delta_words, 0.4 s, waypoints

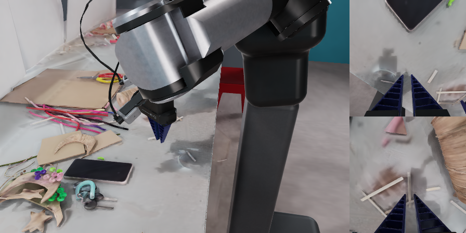R -56 499 930, 0 100 -1, -19 1 98, 18. L -40 463 681, 0 100 0, -65 0 76, 17. Camera 520, 0 50 87, 100 0 0

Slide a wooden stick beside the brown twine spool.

R right 1 down 9 tipaway 0 close 3 L open 1
